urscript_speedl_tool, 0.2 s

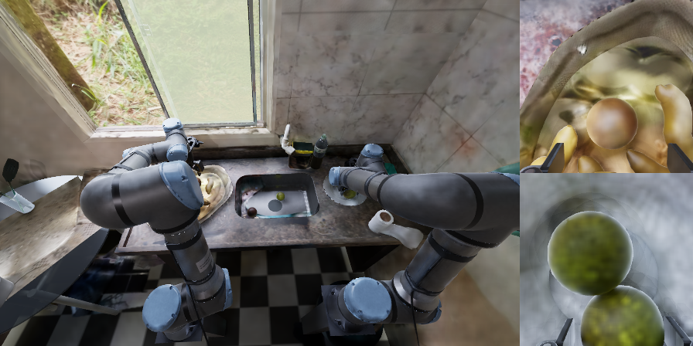R 458 905 612, 1 100 0, 100 -1 3, 79. L -358 824 685, 0 100 0, 97 0 -22, 88. Camera 1060, -1 77 64, 100 1 0

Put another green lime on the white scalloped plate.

speedl(in_tool([-0.001, 0.001, -0.051, 0.00, 0.00, 0.00]), a=5) # right
rq_move(27) # right
speedl(in_tool([0.000, 0.000, 0.000, 0.00, 0.00, 0.00]), a=5) # left
rq_move(0) # left
